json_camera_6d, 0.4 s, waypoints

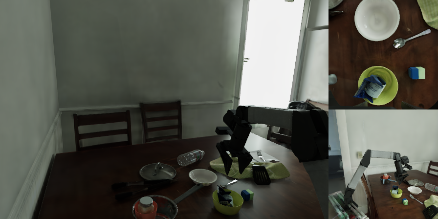R 279 247 854, -17 87 45, 95 2 30, 60. Camera 572, 3 -98 -22
{"arm": {"position": [0.279, 0.247, 0.854], "rotation": [-0.255, -0.484, 0.837, 0.952, 0.024, 0.304], "gripper": 0.060}}

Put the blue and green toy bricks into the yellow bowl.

{"arm": {"position": [0.363, 0.266, 0.895], "rotation": [-0.310, -0.436, 0.845, 0.945, -0.043, 0.324], "gripper": 0.061}}
